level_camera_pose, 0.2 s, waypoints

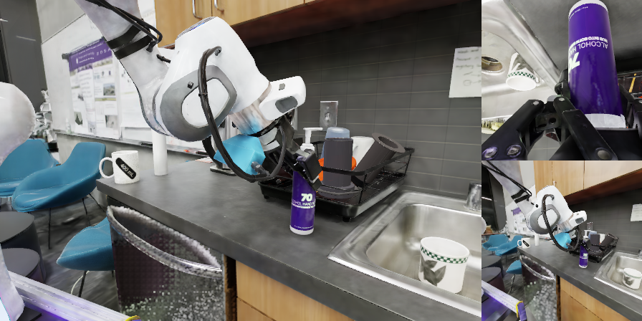R 129 149 525, 56 77 30, -44 -3 90, 48. Camera 256, 0 19 98, 100 2 0
R532537381556577530456497590048

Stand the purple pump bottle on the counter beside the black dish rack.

R534535381557576529455500589008
